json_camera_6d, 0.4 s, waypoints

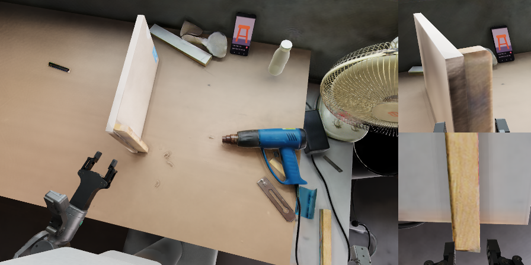R 462 496 843, 6 20 98, 99 13 -8, 29. L -258 75 686, 43 -86 26, 90 40 -16, 44. Camera 1057, -4 -31 -95
{"right": {"position": [0.462, 0.496, 0.843], "rotation": [0.140, -0.972, 0.186, 0.988, 0.127, -0.083], "gripper": 0.029}, "left": {"position": [-0.258, 0.075, 0.686], "rotation": [-0.037, -0.309, -0.950, 0.901, 0.400, -0.165], "gripper": 0.044}}

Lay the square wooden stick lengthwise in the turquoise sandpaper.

{"right": {"position": [0.461, 0.512, 0.876], "rotation": [0.141, -0.972, 0.188, 0.988, 0.126, -0.089], "gripper": 0.048}, "left": {"position": [-0.258, 0.075, 0.686], "rotation": [-0.036, -0.309, -0.950, 0.901, 0.400, -0.165], "gripper": 0.045}}
